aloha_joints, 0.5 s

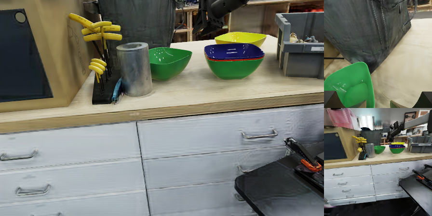R joints 7 114 106 -19 -12 16, 563 113 150, 84 31 -44, 17 -93 -33, 42. Camera -184 577 316, 82 -32 -48, -40 -91 -7
[0.115, 1.998, 1.852, -0.324, -0.212, 0.273, 0.57]

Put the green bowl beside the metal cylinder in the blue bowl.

[0.124, 2.357, 2.343, -0.541, -0.409, 0.099, 0.56]
